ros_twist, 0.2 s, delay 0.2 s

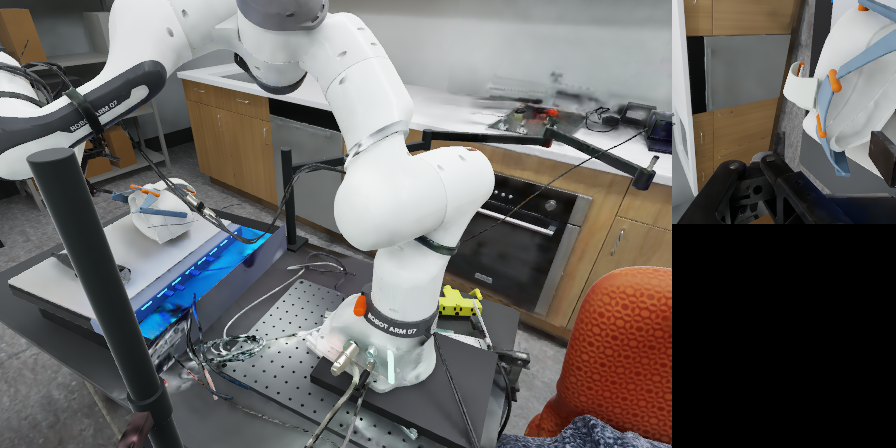R 614 65 313, 13 -81 -58, -7 57 -82, 64. Camera -124 478 634, 40 -75 -53, -88 -47 0

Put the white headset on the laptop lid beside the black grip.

twist: {linear: {x: 0.000, y: 0.004, z: -0.009}, angular: {x: -0.01, y: 0.00, z: 0.00}}
gripper: {position: 0.088}
